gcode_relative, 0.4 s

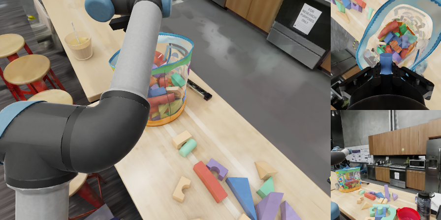R 625 533 319, 33 -20 -92, -42 85 -33, 29. Camera 162 -2 790, 45 43 -78, 70 -72 0

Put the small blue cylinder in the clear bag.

G91 G1 X-0.4 Y-2.3 Z-6.1 A-0.6 B0.6 C0.1 S0.0
